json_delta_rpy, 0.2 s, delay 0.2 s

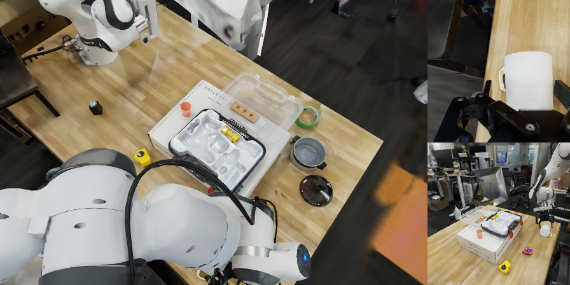R 307 -328 51, -37 47 -81, 93 11 -36, 89. Camera 269 -351 1001, 36 28 -89, 62 -78 1

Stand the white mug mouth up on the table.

{"arm": {"position": {"x": -0.3, "y": 0.4, "z": -1.0}, "rotation": {"roll": 0.0, "pitch": 0.1, "yaw": 0.1}, "grip": 1.00}}
